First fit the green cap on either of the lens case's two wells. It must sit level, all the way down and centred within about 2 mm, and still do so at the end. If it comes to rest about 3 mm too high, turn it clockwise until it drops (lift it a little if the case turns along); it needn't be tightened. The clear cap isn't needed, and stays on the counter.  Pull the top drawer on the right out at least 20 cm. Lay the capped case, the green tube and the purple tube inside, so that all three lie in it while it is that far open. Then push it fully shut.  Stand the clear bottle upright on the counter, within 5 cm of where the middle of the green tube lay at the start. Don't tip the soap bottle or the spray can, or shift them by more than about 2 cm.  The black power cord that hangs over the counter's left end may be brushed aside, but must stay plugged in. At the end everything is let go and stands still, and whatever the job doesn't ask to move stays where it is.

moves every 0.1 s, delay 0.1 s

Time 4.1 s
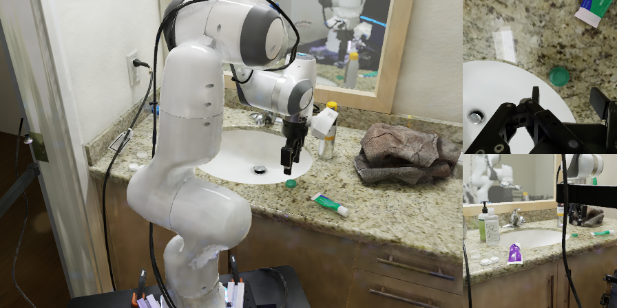C532 R545695546500600500457500410062e498561461

R501519499500500500491
R501516499
R501512499
R500511498
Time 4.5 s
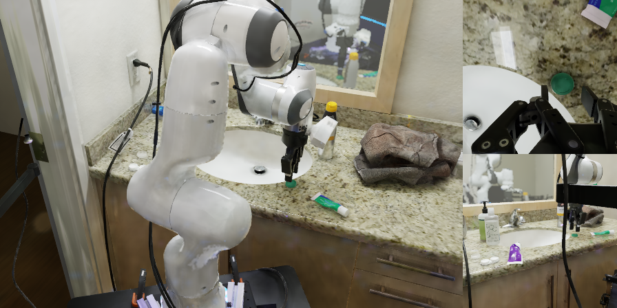C532 R545700546500600500457500410047e500563464

R500510498
R500510498
R500510498
R500510498
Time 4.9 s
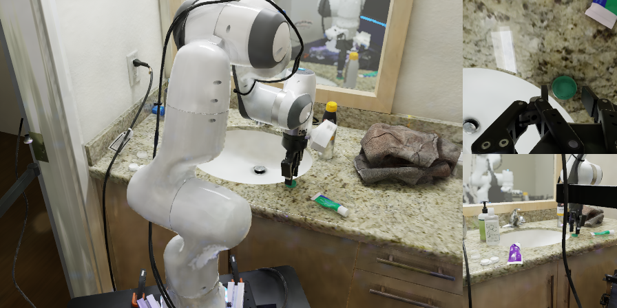C532 R546704546500600500457500410047e501564466

R500507498
R500504498
R500502498
hold
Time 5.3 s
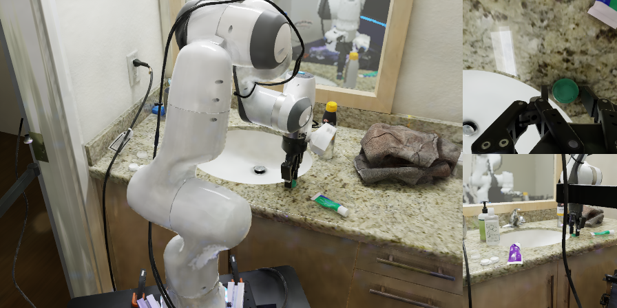C532 R546706546500600500457500410047e502565468

hold
hold
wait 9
R500499500500500500460
R500499500500500500460
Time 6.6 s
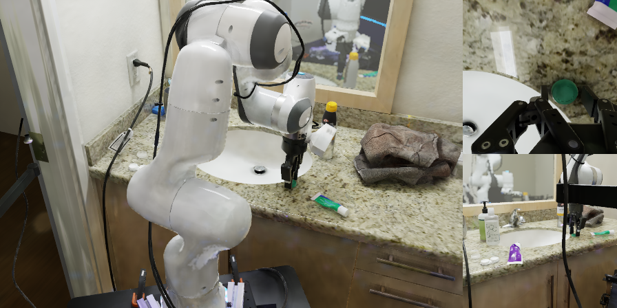C532 R546706545500600500457500410046e502565468

R500499500500500500460
R500499500500500500465
R500499500500501500469
R500499500500501500469
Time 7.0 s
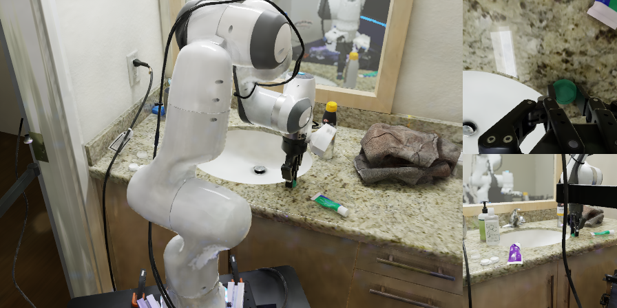C532 R546706545500600500457500410031e502565468

R500499500500501500469
hold
hold
hold
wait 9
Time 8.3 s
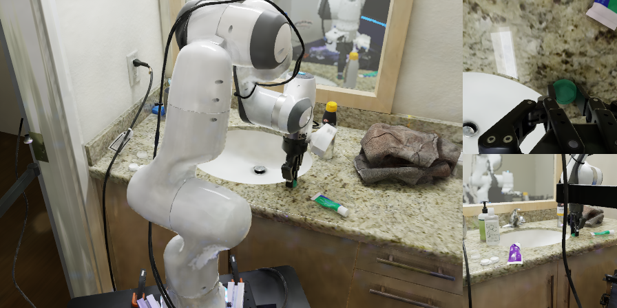C532 R546706545500600500456500410031e502565467

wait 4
R492489500
R484479501
R470477502499498500490
R458478501499497501490
R451482500498496501490
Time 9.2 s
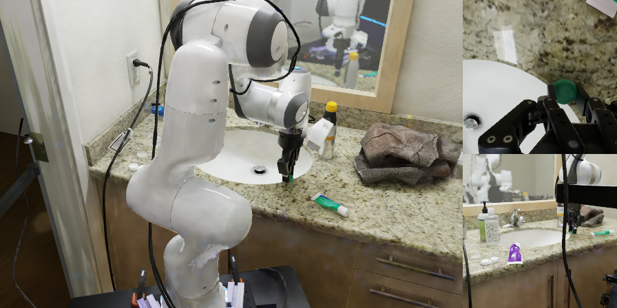C532 R542702548501600501457502410031e499563466

R462489497498497501490
R463492496498494501490
R462493496498491500490
R457493497498488500490
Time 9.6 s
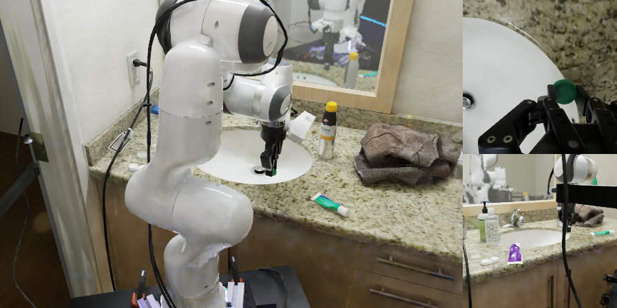C532 R529698549500600502461502408031e494560462

R452493499498486500490
R451492499498485500490
R452492499498484500490
R453493499498483499490
